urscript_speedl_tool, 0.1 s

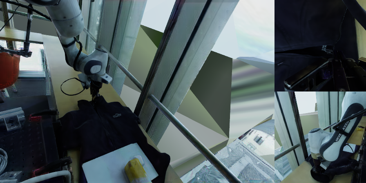R -130 578 759, 1 100 0, -53 1 85, 5. Camera 631, 15 48 86, 96 -29 0

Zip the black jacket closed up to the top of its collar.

speedl(in_tool([-0.011, -0.005, 0.000, -0.05, 0.07, 0.01]), a=5)
rq_move(180)
